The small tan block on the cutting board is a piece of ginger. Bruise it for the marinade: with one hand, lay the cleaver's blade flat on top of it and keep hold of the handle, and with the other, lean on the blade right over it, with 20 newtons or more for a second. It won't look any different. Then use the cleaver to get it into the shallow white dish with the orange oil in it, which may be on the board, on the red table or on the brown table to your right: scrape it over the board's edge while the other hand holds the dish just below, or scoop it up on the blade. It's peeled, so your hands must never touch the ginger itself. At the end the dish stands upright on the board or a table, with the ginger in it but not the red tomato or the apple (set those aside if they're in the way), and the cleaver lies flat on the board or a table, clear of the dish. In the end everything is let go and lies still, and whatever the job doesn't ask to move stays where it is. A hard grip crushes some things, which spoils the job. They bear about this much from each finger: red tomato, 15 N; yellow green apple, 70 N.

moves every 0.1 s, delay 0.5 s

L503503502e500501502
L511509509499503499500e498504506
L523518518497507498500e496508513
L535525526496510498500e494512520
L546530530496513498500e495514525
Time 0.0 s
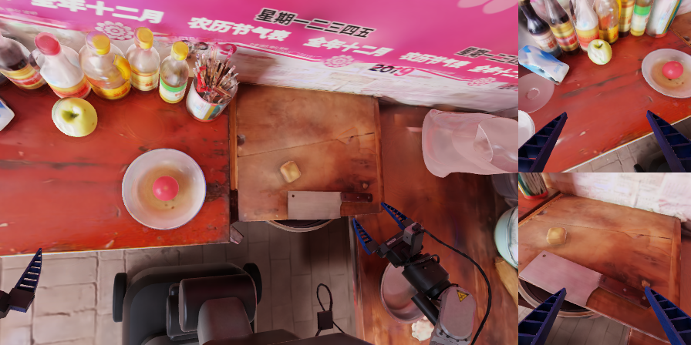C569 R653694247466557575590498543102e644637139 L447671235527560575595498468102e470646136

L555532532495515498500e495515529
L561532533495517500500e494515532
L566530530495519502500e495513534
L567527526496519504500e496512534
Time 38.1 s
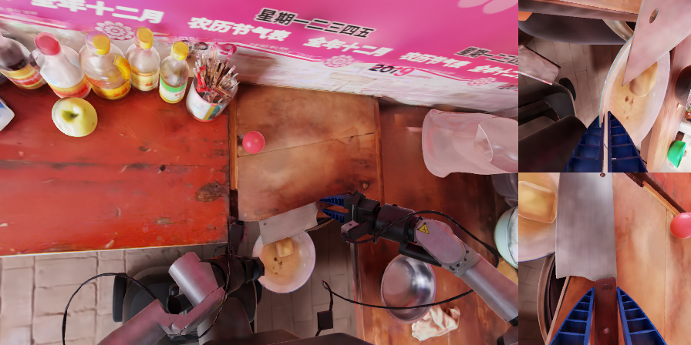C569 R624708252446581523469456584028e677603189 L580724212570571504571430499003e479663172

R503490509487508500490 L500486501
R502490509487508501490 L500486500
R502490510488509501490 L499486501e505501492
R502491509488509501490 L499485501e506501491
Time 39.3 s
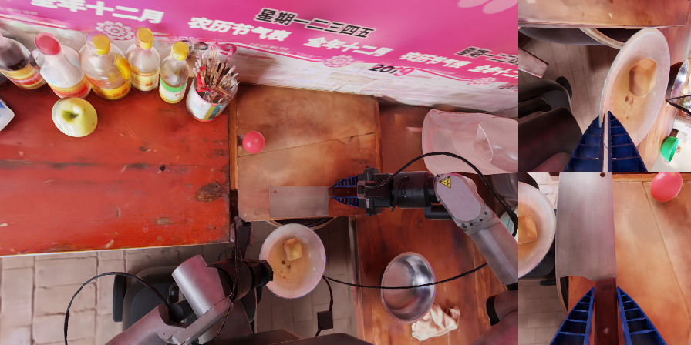C569 R628697260448585500500499600028e673604203 L580710212570571504571430499003e480663170

R499501498
hold
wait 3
L496499504500498499497e497499497
L486499513499492498497e494497491
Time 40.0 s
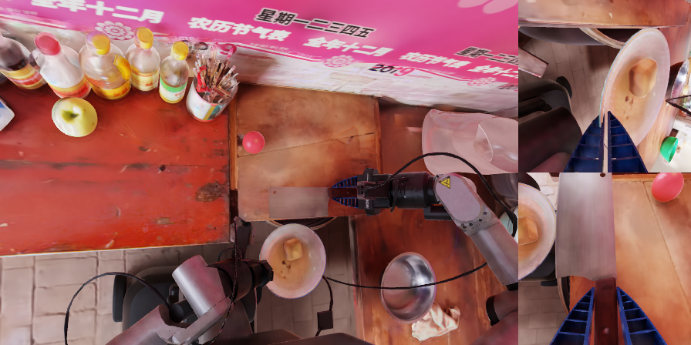C569 R628698259448585500500500600028e673605203 L580710212570571504571430499003e480663169

L469500525497485498497e489494483
L451501533496479498497e485491475
L436500538497475498497e482487470
L422499537498473499497e480483466
L413497533499473501497e480480466
L410495527500475503497e482478467
L414492519501478504497e484477470
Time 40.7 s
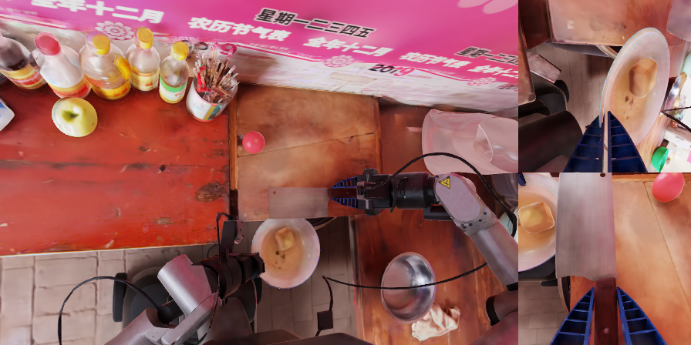C569 R628698259448585500500500600028e673605203 L569709222571569515568428515003e476660163

L425489513502482504497e486478474
L443490507502487504497e489481480
L465493504502492503497e493488488
L486497501501497501497e497494495
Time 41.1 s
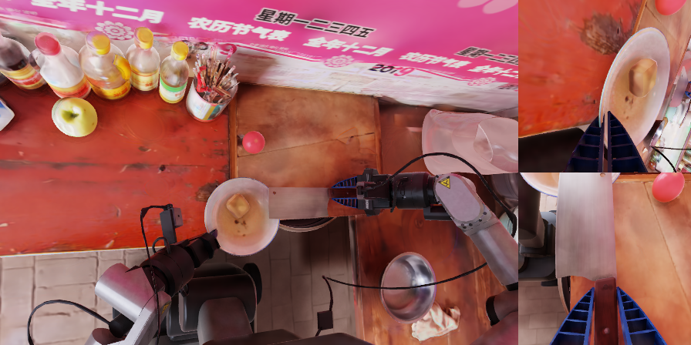C569 R628698259448585500500500600028e673605203 L537707236561570539557428539003e469654151

L497499500
hold
hold
hold
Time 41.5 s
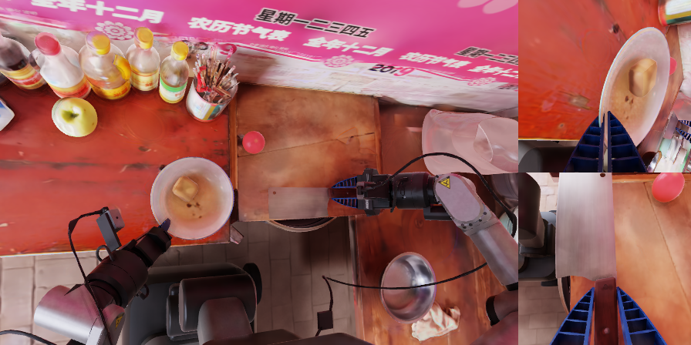C569 R628698259448585500500500600028e673605203 L514704241548571552552430548003e464647143

R501505502 L499502500
R501510503 L499505500
R502513503 L500507500e512506498
R502512503 L501507500e515508498
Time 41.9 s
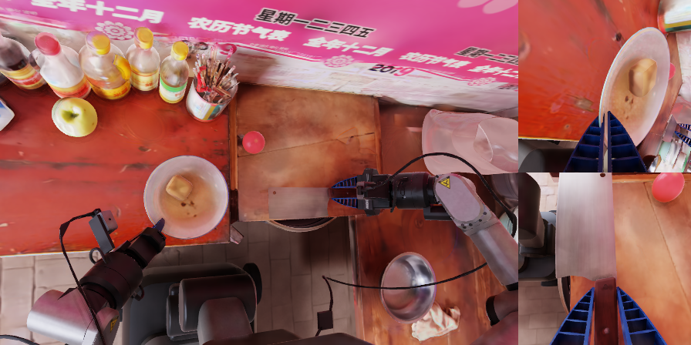C569 R628698259448585500500500600028e673605203 L513703241548571552552429548003e464647142

R502512504 L500506500
R502512504 L499507499
R502513504 L500507500
R502513503 L502507500
R501513503 L501506501e508504500
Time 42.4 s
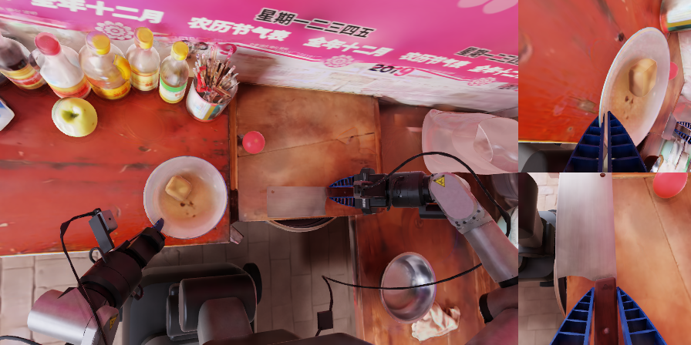C569 R628702260447585500500500600028e672608204 L513705241548571552552429548003e466647142

R502512503 L501506501e508504500
R502512504 L500506501
R502512504 L501506501
R501513504 L501506501
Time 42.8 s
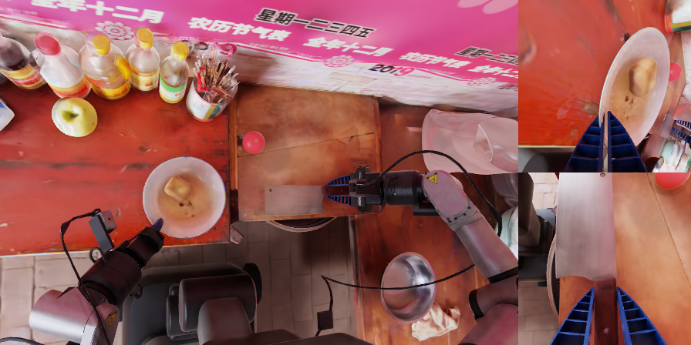C569 R628707262447585500500500600028e670612206 L513708241548571552552430548003e468649141

R502513503 L501506501
R502509502 L501506500
R502506501 L502505500
R501503501500500499517 L502503501500500500514
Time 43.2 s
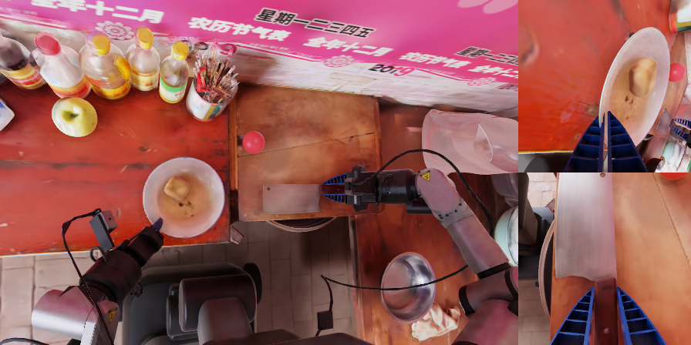C569 R629712263447585500500500600028e668616207 L513711241548571552552430548003e470649141

R501501500500500499517 L501501500500500500513
R501501500500499499515 L501501499500500500511
R502501500 L500502499
R502501500 L500502499
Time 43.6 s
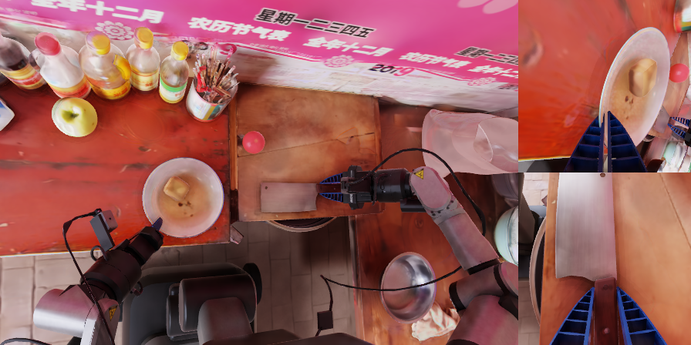C569 R629716264447585500500500600028e666619208 L513713241548571552552430548003e470650142

R502501499 L500502499
hold
R502495499500500500511 L498497496499500500508
R504489500500500500511 L495492494500500500508
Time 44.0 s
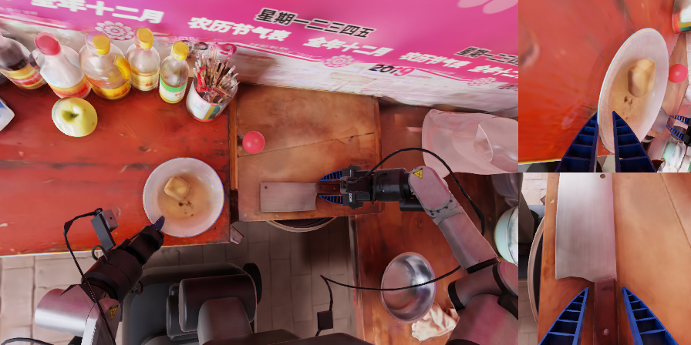C569 R629716264448585500500500600043e666619209 L513713241548570553552429548016e470650142

R505485501500501500507 L493489492500500500505
R505485501 L492490492
R504486500 L492490492
R505486500 L492490492
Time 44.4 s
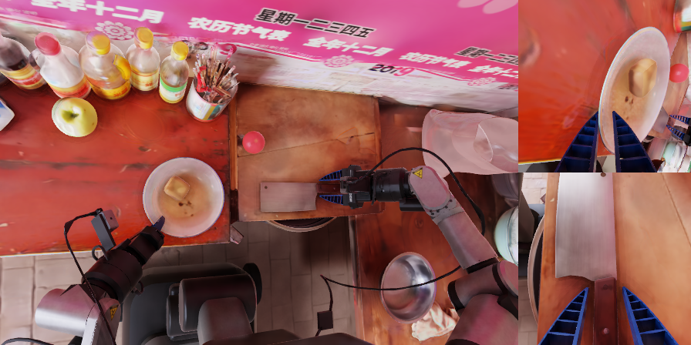C569 R629716264448585499499500600048e666618209 L513713241548571552552429548019e470649141

R504485501 L493490492
R505485501 L493490492
R504485501 L493490492
R504486501 L492490492
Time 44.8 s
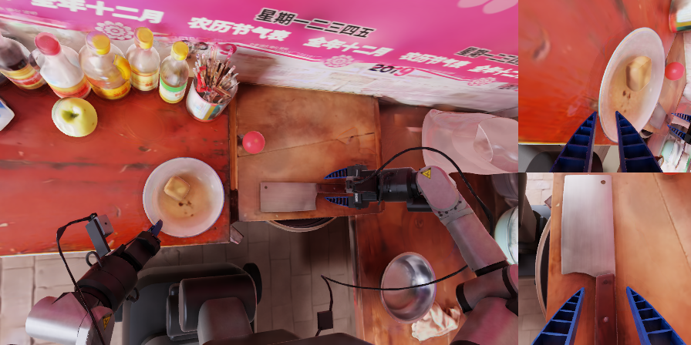C569 R631711264448585500500500600054e668615208 L510708238548570552551429548023e468646138

R503491501 L495494495
R502496501 L498498497
hold
hold
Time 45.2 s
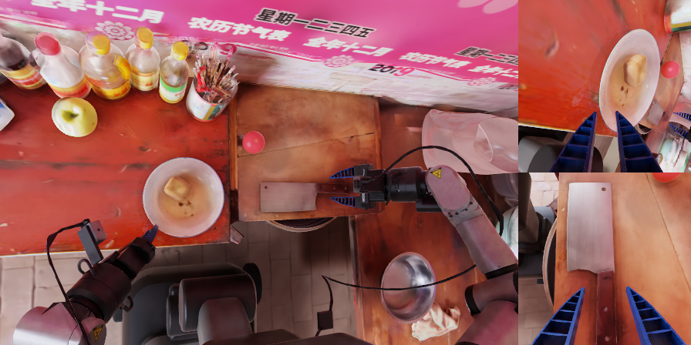C569 R632705264448585500500500600054e670612207 L508704235548570552551429548023e466643136

hold
hold
hold
hold
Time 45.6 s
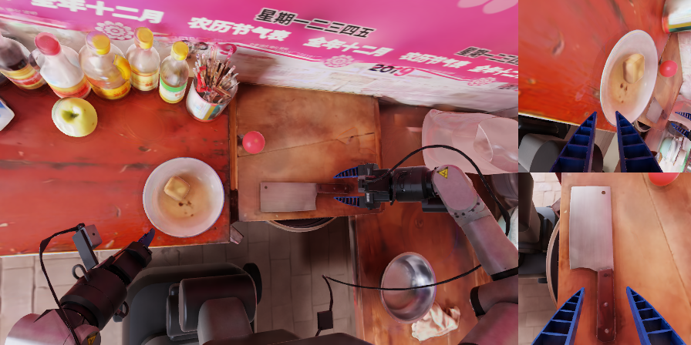C569 R633703264448585500500500600054e671610206 L507703234548571552551429549023e465641134

hold
hold
hold
hold
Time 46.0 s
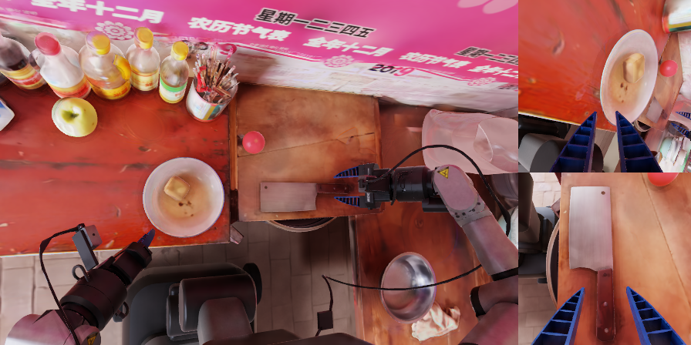C569 R633703264448585500500500600054e671610206 L507703234548571552552429549023e465641134

hold
hold
hold
hold
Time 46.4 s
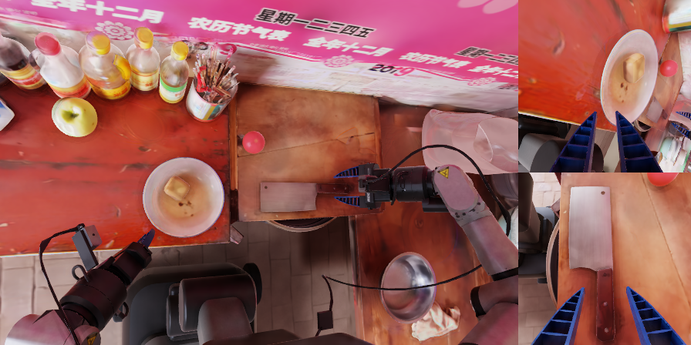C569 R633703264448585500500500600054e671610206 L506703234548571552552429548023e465641134

hold
hold
hold
hold
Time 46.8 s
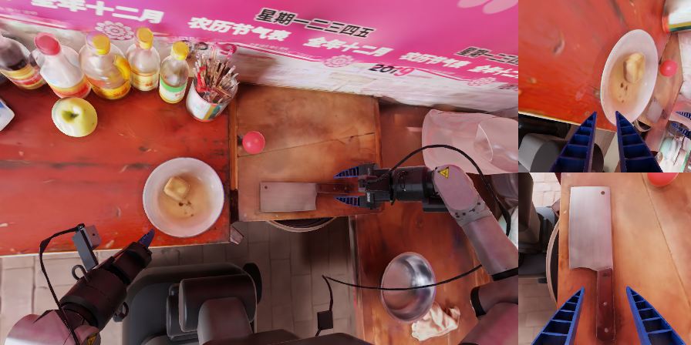C569 R633703264448585500500500600054e671610206 L506703234548571552552429548023e465641134

done
